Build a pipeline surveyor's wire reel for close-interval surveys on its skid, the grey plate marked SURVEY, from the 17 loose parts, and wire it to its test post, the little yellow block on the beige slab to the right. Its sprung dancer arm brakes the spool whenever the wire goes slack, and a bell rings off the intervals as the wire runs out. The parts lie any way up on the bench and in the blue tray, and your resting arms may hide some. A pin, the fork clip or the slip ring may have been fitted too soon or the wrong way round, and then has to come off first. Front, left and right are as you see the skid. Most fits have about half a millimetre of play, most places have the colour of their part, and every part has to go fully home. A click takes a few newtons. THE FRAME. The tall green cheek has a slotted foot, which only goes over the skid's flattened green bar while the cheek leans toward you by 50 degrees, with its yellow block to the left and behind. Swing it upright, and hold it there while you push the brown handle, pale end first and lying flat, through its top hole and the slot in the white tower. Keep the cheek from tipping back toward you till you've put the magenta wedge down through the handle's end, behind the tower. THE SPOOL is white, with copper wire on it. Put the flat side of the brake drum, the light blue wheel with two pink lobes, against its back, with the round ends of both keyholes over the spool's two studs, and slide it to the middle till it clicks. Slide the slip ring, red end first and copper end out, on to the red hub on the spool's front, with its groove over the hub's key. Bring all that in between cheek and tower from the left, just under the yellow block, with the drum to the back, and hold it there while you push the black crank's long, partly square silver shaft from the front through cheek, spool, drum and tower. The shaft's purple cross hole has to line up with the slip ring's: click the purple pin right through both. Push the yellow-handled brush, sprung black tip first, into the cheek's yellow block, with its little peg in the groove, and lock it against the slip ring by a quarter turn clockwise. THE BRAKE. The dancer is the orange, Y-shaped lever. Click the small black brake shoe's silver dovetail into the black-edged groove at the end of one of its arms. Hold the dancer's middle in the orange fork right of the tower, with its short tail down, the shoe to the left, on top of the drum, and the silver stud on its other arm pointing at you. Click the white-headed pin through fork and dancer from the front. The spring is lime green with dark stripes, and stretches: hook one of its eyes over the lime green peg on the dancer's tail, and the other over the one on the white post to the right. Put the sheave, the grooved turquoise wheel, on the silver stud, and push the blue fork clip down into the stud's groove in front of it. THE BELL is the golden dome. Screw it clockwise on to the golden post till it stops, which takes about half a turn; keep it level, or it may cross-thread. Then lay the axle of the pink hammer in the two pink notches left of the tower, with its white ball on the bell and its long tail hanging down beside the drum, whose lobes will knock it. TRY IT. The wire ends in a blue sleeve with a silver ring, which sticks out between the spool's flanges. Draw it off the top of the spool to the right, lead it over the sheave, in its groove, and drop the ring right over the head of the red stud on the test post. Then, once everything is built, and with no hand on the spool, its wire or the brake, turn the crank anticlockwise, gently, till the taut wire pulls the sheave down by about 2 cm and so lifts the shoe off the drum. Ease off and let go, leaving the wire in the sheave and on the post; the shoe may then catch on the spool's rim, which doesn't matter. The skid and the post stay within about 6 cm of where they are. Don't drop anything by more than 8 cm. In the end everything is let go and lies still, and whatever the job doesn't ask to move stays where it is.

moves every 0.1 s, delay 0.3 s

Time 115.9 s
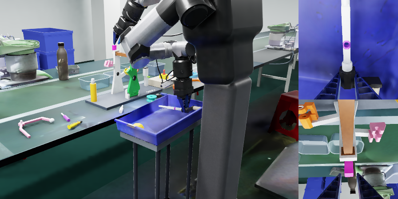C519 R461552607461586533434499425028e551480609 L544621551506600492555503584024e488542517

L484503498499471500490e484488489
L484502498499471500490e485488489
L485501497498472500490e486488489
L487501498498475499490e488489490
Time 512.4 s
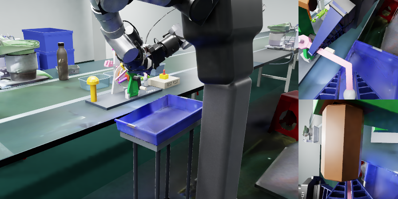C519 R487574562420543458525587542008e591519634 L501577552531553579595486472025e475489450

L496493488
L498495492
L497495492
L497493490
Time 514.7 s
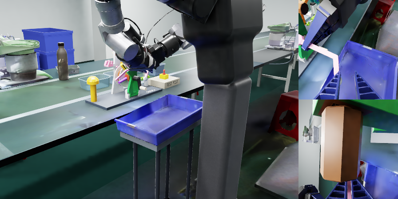C519 R487574562420543458525587542008e591519634 L506572545537548580593486465025e478485447

L526491518513499501500e515541485
L517488518514495502500e523540482
L507487517514492503500e530538479
L495488513512489505500e537533478
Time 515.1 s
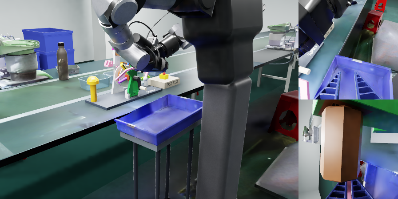C519 R487574562420543458525587542008e591519634 L520571551543534584590492457025e481500444

L483490509509486507500e543526477
L474494503507484509500e547520478
L467497496504483510500e548513480
L464502490501482510500e548506482
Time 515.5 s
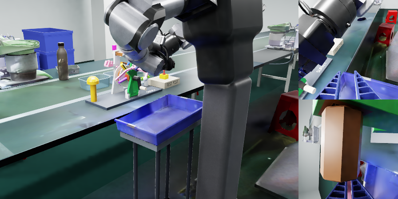C519 R487574562420543458525587542008e591519634 L521566558530519593595505468025e493515436

L464503485499483510500e545502485
L467505482497485509500e540498489
L471506482496487509500e533496492
L478505484496490507500e525496495
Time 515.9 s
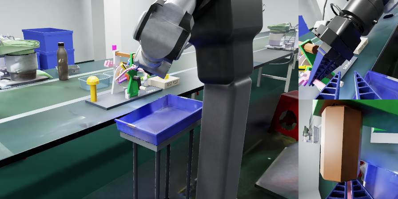C519 R487574562420543458525587542008e591519634 L507565555501517599597522495025e514520427

L487503489498495503500e514496497
L494501496e505498499
L497501499
L498501499
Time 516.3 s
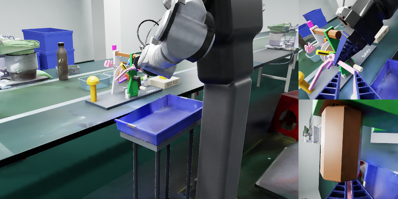C519 R487574562420543458525587542008e591519634 L498566549487520597595531507025e525519425

L498501499
L498501499
hold
hold
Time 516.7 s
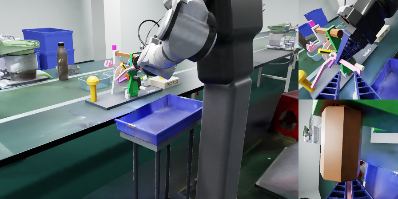C519 R487574562420543458525587542008e591519634 L498567549486520597595531507025e526519425

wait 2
L499498502502497496500e507504501
L498494507507490488500e522515505
L497490513512483479500e536526510
L498486517516482473500e542530516
L499485518517485475500e538527519
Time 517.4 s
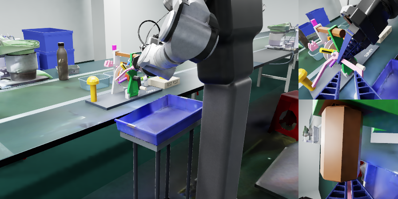C519 R487574562420543458525587542008e591519634 L496566550481518597596524515025e531522426

L499489513512490484500e525518515
L501495506505496493500e509507506
L502499502
hold
